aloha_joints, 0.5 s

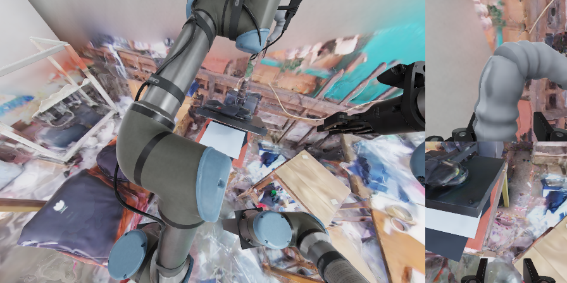R joints -98 -48 -103 -94 93 9, 246 -404 479, 46 -3 -89, -25 -96 -10, 39. L joints -120 -123 -35 -48 92 90, 698 -294 646, 78 -44 -44, -38 22 -90, 58. Camera 53 5 747, 55 -12 -83, -12 -99 7
[-2.089, -2.142, -0.616, -0.830, 1.600, 1.567, 0.67, -1.703, -0.833, -1.791, -1.635, 1.620, 0.154, 0.45]

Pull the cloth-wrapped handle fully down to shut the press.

[-2.089, -2.076, -0.657, -0.962, 1.602, 1.569, 0.66, -1.667, -0.813, -1.831, -1.630, 1.599, 0.272, 0.45]
